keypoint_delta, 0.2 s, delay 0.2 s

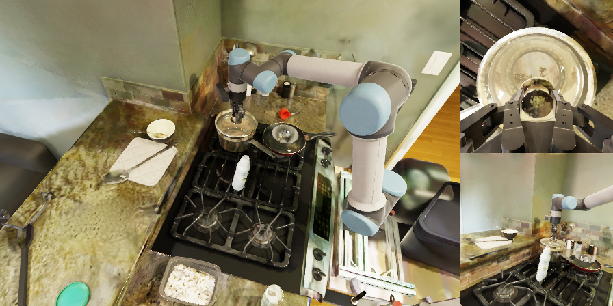R 31 807 894, -1 100 1, -32 -1 95, 37. Camera 1025, 0 76 65, 100 0 0

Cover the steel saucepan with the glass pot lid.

R500515500491500527511501469
